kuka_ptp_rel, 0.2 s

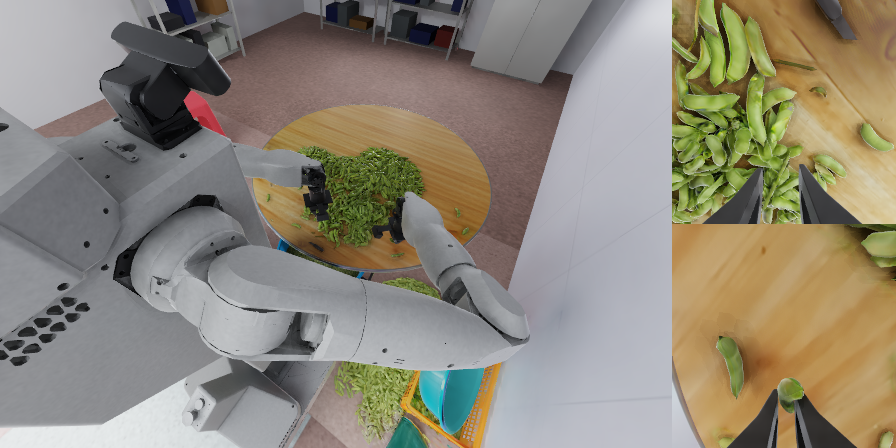R joints -53 -55 80 93 25 4 70, 544 -278 50, 2 1 -100, 72 70 2, 11. L joints 52 36 -80 -102 -30 22 83, 471 34 84, -1 0 -100, -72 69 0, 23. Camera -49 -379 906, 50 32 -80, 54 -84 0

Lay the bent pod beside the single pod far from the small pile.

R: PTP_REL {A1 0.76, A2 0.73, A3 0.71, A4 -2.31, A5 0.63, A6 0.95, A7 -1.57}
R: GRIP(10.2)
L: PTP_REL {A1 0.75, A2 -2.29, A3 -1.50, A4 1.75, A5 0.50, A6 1.97, A7 -0.72}
L: GRIP(23.6)
